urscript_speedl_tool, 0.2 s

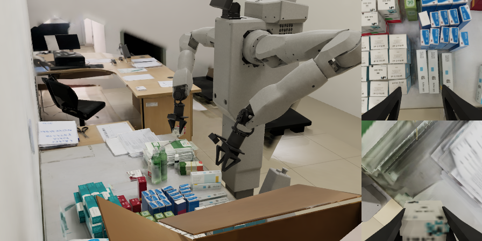R -25 828 2090, -11 97 -23, -91 -1 41, 44. L 159 694 1389, -46 87 -15, -32 0 95, 52. Camera 925, 0 34 94, 100 0 0

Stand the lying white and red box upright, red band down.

speedl(in_tool([0.065, -0.045, -0.015, -0.02, 0.08, 0.08]), a=5) # right
rq_move(145) # right
speedl(in_tool([0.000, 0.000, 0.000, 0.00, 0.00, 0.00]), a=5) # left
rq_move(107) # left
